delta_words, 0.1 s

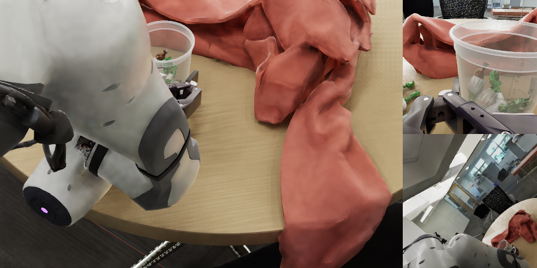R -42 719 771, 40 17 90, 92 0 -40, 83. Camera 768, 1 75 66, 100 -1 0

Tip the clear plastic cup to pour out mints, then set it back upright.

R right 2 down 2 near 1 tipaway 0 open 1
